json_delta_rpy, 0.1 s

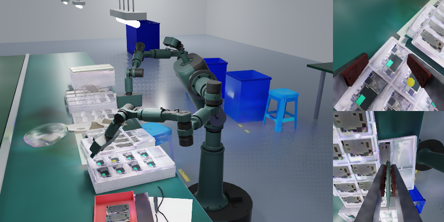R 584 -36 156, 0 0 -100, -99 -15 0, 6. L 764 394 142, 43 -43 -79, -61 -79 9, 60. Base. Head 11 62. Camera 642 1835 871, -14 -93 -34, -99 15 0

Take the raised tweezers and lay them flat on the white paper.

{"right": {"position": {"x": 0.0, "y": -0.3, "z": 0.0}, "grip": 0.00}, "left": {"position": {"x": -20.1, "y": -63.8, "z": 11.9}, "rotation": {"roll": 0.4, "pitch": -0.5, "yaw": -7.3}}, "base": {"forward": 0.0, "left": 0.0, "turn_left": -0.1}}
